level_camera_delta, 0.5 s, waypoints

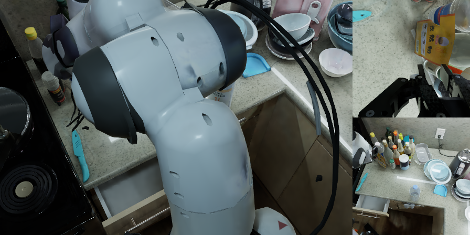R -241 799 720, -15 95 26, -11 -28 95, 29. Camera 1030, 0 83 55, 100 0 0

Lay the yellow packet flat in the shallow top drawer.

R468526556499514496499
